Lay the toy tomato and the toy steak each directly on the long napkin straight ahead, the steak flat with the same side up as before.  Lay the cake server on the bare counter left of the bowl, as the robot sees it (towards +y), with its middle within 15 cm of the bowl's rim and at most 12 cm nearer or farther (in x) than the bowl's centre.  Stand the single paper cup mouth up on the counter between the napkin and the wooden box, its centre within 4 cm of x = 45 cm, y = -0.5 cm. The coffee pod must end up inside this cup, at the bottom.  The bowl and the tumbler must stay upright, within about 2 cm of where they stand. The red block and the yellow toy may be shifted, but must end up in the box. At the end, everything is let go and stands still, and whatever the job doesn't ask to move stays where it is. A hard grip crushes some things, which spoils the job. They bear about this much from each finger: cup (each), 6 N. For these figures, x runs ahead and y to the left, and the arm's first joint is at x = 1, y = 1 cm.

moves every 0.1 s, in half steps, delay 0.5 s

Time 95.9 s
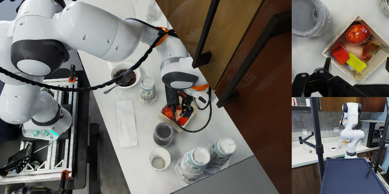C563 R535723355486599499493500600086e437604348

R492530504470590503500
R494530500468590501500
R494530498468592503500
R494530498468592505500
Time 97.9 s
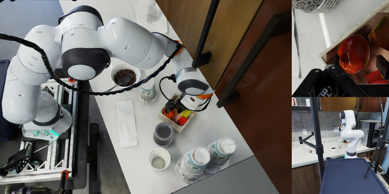C563 R530750359458591495589542517062e457622356

R496500496494504496460
R496500496494504496460
R494498498494504498460
R494496500496502498460
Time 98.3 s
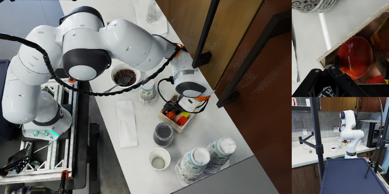C563 R528753359458591496589542517062e457622356

R494496500498502498460
R494498500500502500460
R496480500
R498464500
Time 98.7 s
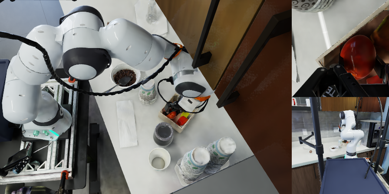C563 R528753359459591495590541516050e457622357

R500450500
R498440500
R496452500
R494466500
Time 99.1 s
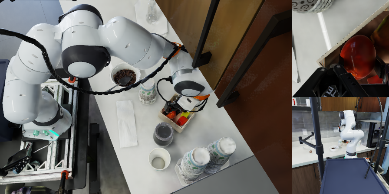C563 R528753359460591494590541514050e457622358

R492480500
R492490500
R492492500
R496492500
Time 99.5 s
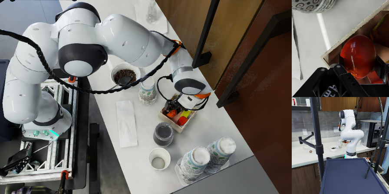C563 R529748359461592494591539514050e455620357

R500492500
R504494500
R506496500
R506498500
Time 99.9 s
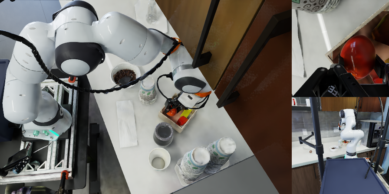C563 R528746359461592494591540514050e454618357

R504500500
hold
hold
hold
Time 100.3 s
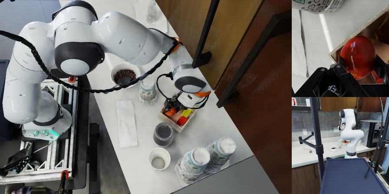C563 R527745359459591494590541514050e454618357

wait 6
R500478498500492496490
R498452498500486492490
R474422494504468486490
R450398489506456482490
R398408478508438478490
R359430467510428476490
R331460469510418478490
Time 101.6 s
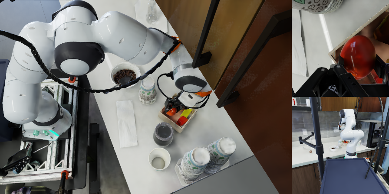C563 R528744359460591494590541514050e453617357

R316482473510412480490
R326500487508406484490
R338510501506404488490
R356518513504402492490
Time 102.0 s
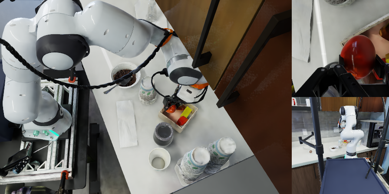C563 R524733357467594489587534534050e443609356

R368522520504402494490
R388536526502414496490
R404548526502426496490
R431564529502450496490
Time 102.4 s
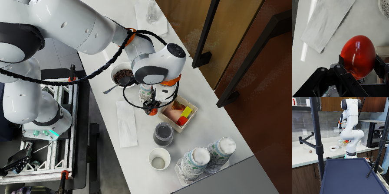C563 R503731353480596481567528569050e421596352

R453576531504468496490
R473574530504482496490
R488574528504492496490
R494566522
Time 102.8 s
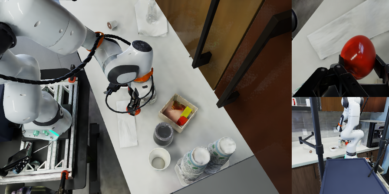C563 R487735355488596475534528590050e408592351

R496560516
R500540512
R504524508
R508512506502500496523
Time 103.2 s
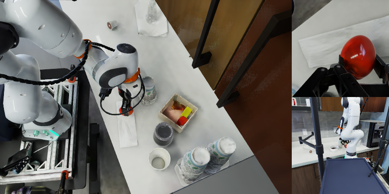C563 R478745358495596473514527595050e410593352

R508506504502500496523
R506504504504500496523
R502504504504500496515
R498504502502500498506
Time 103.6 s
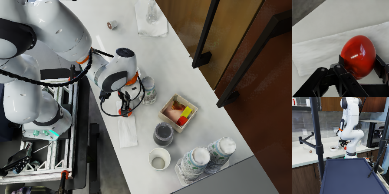C563 R477752360494596473513527595050e417595354

R494504500
R494502500
R494500500
hold
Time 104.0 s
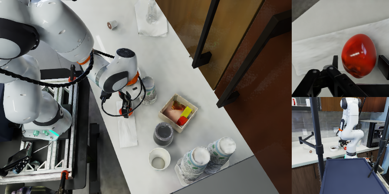C563 R478753360496596474513527595070e419595354

hold
hold
hold
hold
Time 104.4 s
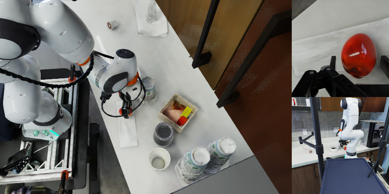C563 R478754360496597474513526596073e419595354

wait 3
R500472500
R500448500
R504406492514506498500
R506370482526508496500
R543374471534520493487
R573388461536528491487
R605428468532534491491
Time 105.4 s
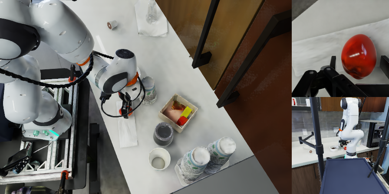C563 R478753361496597474514526596073e417595353

R628462478528538494500
R644490505522534498500
R654512527518530502500
R657530553512524504500
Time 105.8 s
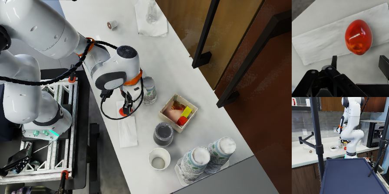C563 R482741360497599484521516596070e405592350

R657540571510520506500
R656542589508520506500
R654542597508520506500
R652542597508522506500
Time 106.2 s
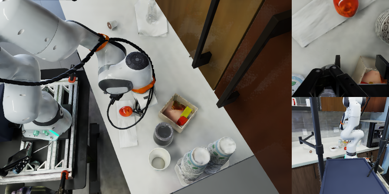C563 R498729355505600500541498591061e403592347

R650540595508522506500
R627556580506518506500
R605572568506514506500
R569592549504508508500
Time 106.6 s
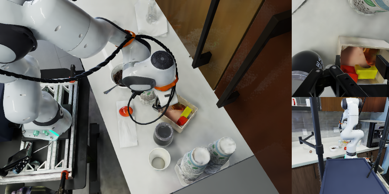C563 R522730362508600505553492585061e422596352

R545604537502506508500
R531598529502504506500
R524586526
R518568524
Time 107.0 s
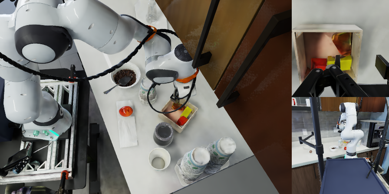C563 R541734373509599507561489579061e437604357

R514556524
R510546522
R506540520
R506532518
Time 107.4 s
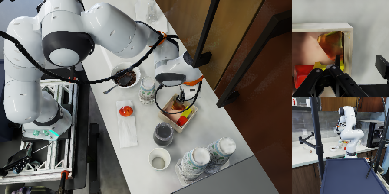C563 R547746376507599507563490577061e447612360

R506526518
R508520516
R508516516
R508516516
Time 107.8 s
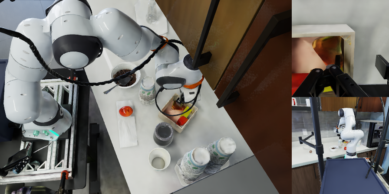C563 R548753377507600507563490577061e451616361

R506516516
R506516514
R504512510
R502508506
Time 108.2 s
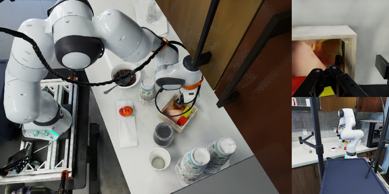C563 R548754377507600507563490577061e452617361

R498508504
R496508502
R494508500
R494508498
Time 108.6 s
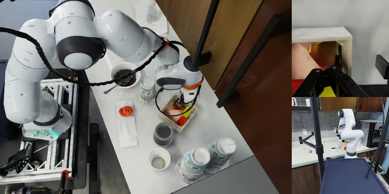C563 R548755379507599508564489576061e453618362

R494508498
R494508498
R494508498
R494508498
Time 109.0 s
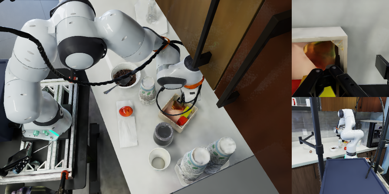C563 R549755379507599508564489576061e453618362

R494508498
R488506490
R484506480
R484506480
R484506480
R484506480
R484506480
R484506480
R484506480
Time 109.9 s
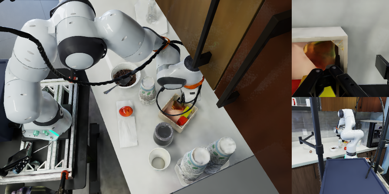C563 R549755379507599509564489576061e453618362

R484506480
R484506480
R484506480
R484506480
R484506480
R484506480
R484506480
R482504478
R480502478
R478502476
R476502472
R476502472
R476502472
R476502472
R476502474
R476502474
R476502474
R476502474
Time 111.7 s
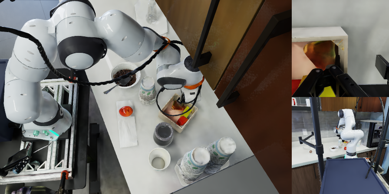C563 R549755379507599509564488576061e453618362

R476502474
R476502474
R476502474
R476502474
R476502474
R476502474
R476500474
R476500474
R476498474
R476496474
R476496472
R476494474
R476494474
R476494474
R476494474
R476494474
R476494474
R476494474
R478496478
R480496484
R482494486
R484494488
R488496492
R494496498
R500496502
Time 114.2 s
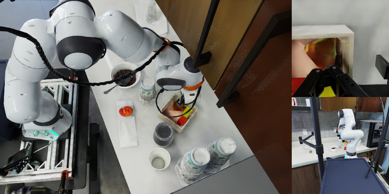C563 R548755378507599508564489576061e453618361

R504494504
R506494504
R506494504
R506494504
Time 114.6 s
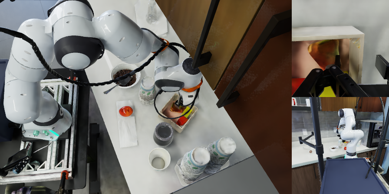C563 R546755376506599508564490576061e452617361

R506494504
R506494504
R506494504
R506494504
R506496502
R506496502
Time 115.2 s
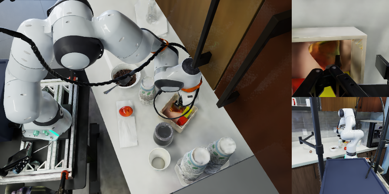C563 R546755375506600508564490577061e452616361

R504498500
hold
hold
hold
